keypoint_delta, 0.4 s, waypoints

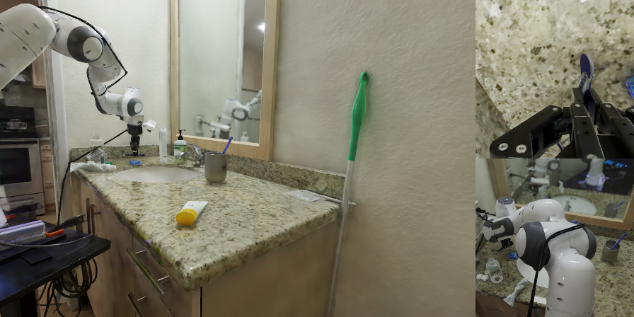R -547 182 1284, -9 97 21, 20 23 -95, 12. Camera 228, 0 15 99, 100 -3 0

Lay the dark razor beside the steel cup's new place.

R495488489529506479509498502
